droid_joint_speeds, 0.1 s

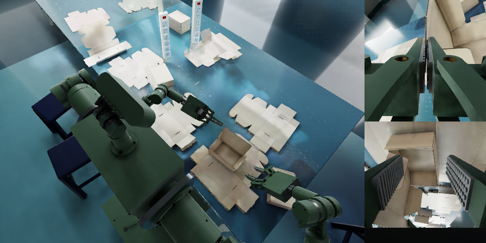R joints 137 -48 59 113 84 -92 -34, 376 -302 178, 15 56 -81, -99 9 -12, 49. L joints -94 -101 133 -120 -20 68 55, 453 -30 201, 38 -85 -38, -85 -16 -50, 2. Camera -30 -261 1033, 36 38 -85, 73 -68 0

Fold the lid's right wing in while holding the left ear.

[0.00, 0.00, 0.00, 0.00, 0.00, 0.00, 0.00, 0.41, 0.76, 0.43, 0.43, -0.22, 0.49, -1.12, 1.09, 1.00]
